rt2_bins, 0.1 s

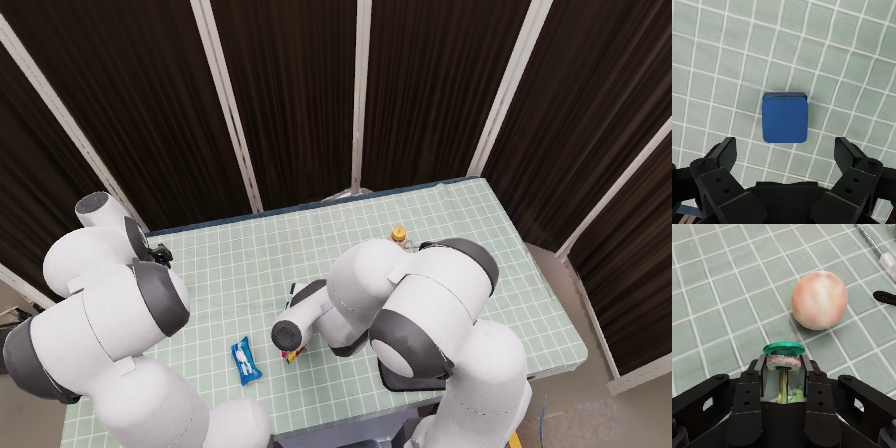R 375 42 52, 55 -16 -82, -30 -95 -1, 28. L 469 487 143, 0 -1 -100, -38 93 -1, 85. Camera -109 8 1160, 57 -4 -82, -8 -100 -1

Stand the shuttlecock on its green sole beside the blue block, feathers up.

0 128 128 128 128 128 128 254 128 128 128 128 128 128 0
